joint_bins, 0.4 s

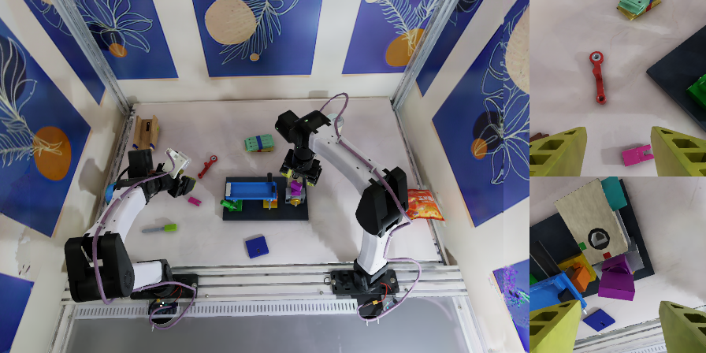R joints 34 105 100 -84 -1 59, 283 -115 160, -1 2 -100, -43 -90 -1, 59. L joints 5 73 43 -23 30 36, 325 250 122, 56 -45 -69, -64 -77 -1, 49. Camera -169 -15 949, 51 1 -86, -2 -100 -2

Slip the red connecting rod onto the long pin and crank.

120 117 122 130 119 102 162 116 163 132 168 112 102 135
